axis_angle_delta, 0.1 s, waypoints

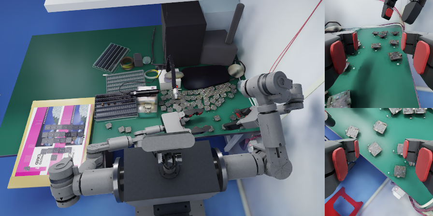R 368 -462 110, 33 27 -90, 63 -78 -1, 106. L 403 -286 90, 18 -96 -19, -98 -17 -11, 106. Camera -160 24 1284, 50 -3 -87, -10 -99 -2

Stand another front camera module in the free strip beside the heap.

right position: 0.0 0.0 0.0; rotation: -0.46 -0.78 -0.42 0.2; gripper: 10.6
left position: 2.5 11.3 0.2; rotation: -0.30 -0.91 -0.28 7.1; gripper: 10.6
